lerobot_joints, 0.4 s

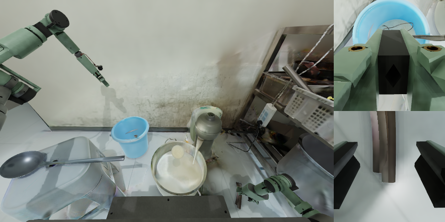R joints 81 -71 -86 -93 22 75 47, 362 -520 99, 16 -11 -98, -58 -82 0, 46. L joints -19 51 -14 -41 -103 95 31, 794 400 747, 24 -31 -92, -81 -59 -1, 0. Torso joints 113. Base. Camera 102 -3 1013, 81 1 -58, 0 -100 -2
{"right_j1.pos": 81.2, "right_j2.pos": -71.3, "right_j3.pos": -86.4, "right_j4.pos": -92.7, "right_j5.pos": 21.7, "right_j6.pos": 75.2, "right_j7.pos": 47.1, "right_grip.pos": 61, "left_j1.pos": -18.7, "left_j2.pos": 51.1, "left_j3.pos": -14.2, "left_j4.pos": -40.6, "left_j5.pos": -103.1, "left_j6.pos": 94.7, "left_j7.pos": 30.9, "left_grip.pos": 0, "t1.pos": 113.3, "forward.pos": 0.0, "left.pos": 0.0, "turn_left.pos": 0.0}

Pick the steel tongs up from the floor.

{"right_j1.pos": 82.8, "right_j2.pos": -71.7, "right_j3.pos": -87.1, "right_j4.pos": -88.2, "right_j5.pos": 21.9, "right_j6.pos": 72.9, "right_j7.pos": 46.0, "right_grip.pos": 73, "left_j1.pos": -18.7, "left_j2.pos": 51.1, "left_j3.pos": -14.2, "left_j4.pos": -40.6, "left_j5.pos": -103.1, "left_j6.pos": 94.7, "left_j7.pos": 30.9, "left_grip.pos": 0, "t1.pos": 113.3, "forward.pos": 0.0, "left.pos": 0.0, "turn_left.pos": 0.0}
